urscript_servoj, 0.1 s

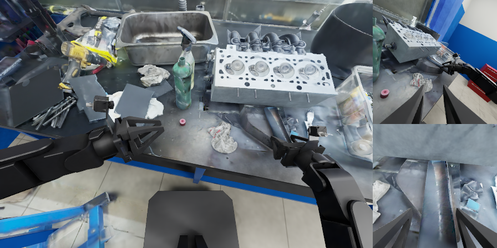R joints 27 12 -18 -120 -20 12 36, 410 -306 75, 87 5 -50, 6 -100 0, 68. L joints 24 -64 -66 126 72 -10 7, 383 96 216, 39 -92 -6, -81 -37 45, 29. Torso joints 13. Base. Camera 219 24 515, 50 0 -87, 0 -100 -1
servoj([0.4731, 0.2180, -0.3135, -2.0925, -0.3546, 0.2125, 0.6308]) # right
rq_move(80) # right
servoj([0.4175, -1.1222, -1.1467, 2.2060, 1.2621, -0.1674, 0.1165]) # left
rq_move(182) # left
set_torso([0.013])
set_base([0.000, 0.000, 0.0000])

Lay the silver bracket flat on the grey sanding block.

servoj([0.4742, 0.2180, -0.3135, -2.0977, -0.3568, 0.2065, 0.6596]) # right
rq_move(77) # right
rq_move(179) # left
set_base([0.000, 0.000, -0.0002])
